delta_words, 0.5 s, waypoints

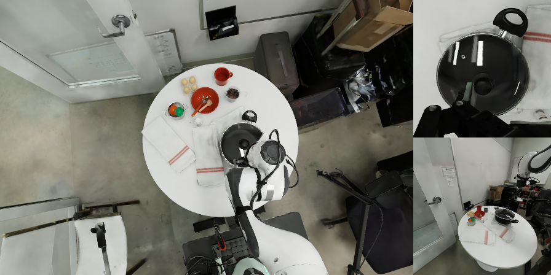R 171 947 67, -1 100 0, -98 -1 -19, 88. Camera 1287, -1 99 17, 100 1 0

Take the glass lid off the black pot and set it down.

R right 23 down 125 away 95 cw 4 close 13
